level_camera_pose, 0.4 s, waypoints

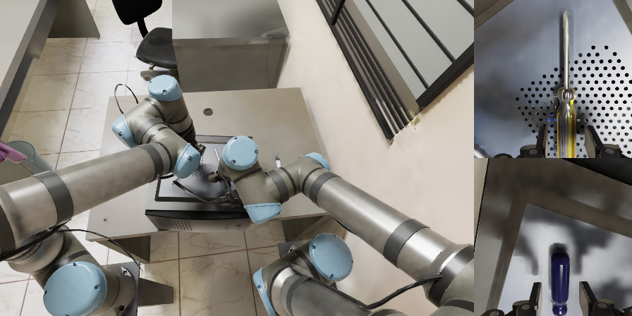R 12 753 356, -9 97 24, -94 0 -34, 38. L -112 756 432, 11 99 -7, -86 13 50, 38. Camera 980, 6 87 50, 100 -6 0
R503688339491597524406500466038 L472689358511599493414513550038

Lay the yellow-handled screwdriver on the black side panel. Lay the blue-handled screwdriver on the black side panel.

R512673342491597524406500466039 L462673359511599493414513550039
